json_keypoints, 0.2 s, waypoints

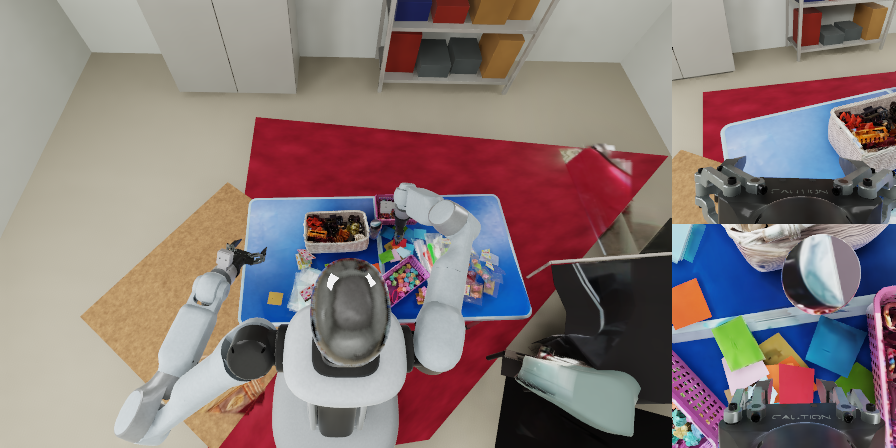R 537 -258 37, -13 -4 -99, 99 -12 -13, 49. L 417 316 242, 77 -24 -59, -30 -95 -1, 101. Camera -117 35 1432, 46 -2 -89, 0 -100 2
{"right": {"points": [552.9, -253.3, 156.0, 502.8, -254.2, 41.6, 571.1, -262.2, 32.7]}, "left": {"points": [324.1, 345.2, 313.0, 398.6, 258.8, 241.9, 434.9, 374.2, 242.7]}}

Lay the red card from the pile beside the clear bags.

{"right": {"points": [549.5, -255.1, 152.4, 502.0, -254.1, 36.7, 571.9, -262.2, 29.5]}}
